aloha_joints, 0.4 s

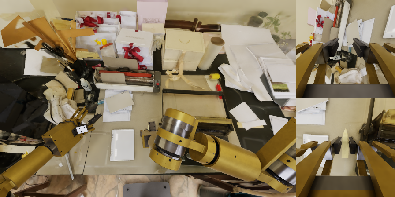R joints -23 102 34 -57 27 98 65, 460 -3 82, 37 2 -93, 4 -100 -1, 21. L joints 52 56 -27 -122 -1 81 4, 543 244 151, 76 -30 -57, -63 -17 -76, 40. Camera 306 34 703, 47 -5 -88, -4 -100 4
[0.916, 0.978, -0.480, -2.135, -0.014, 1.410, 0.073, 0.44, -0.405, 1.783, 0.590, -1.001, 0.478, 1.719, 1.128, 0.23]

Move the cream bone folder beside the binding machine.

[0.894, 0.986, -0.452, -2.135, -0.011, 1.432, 0.053, 0.45, -0.432, 1.797, 0.535, -1.002, 0.486, 1.684, 1.173, 0.19]
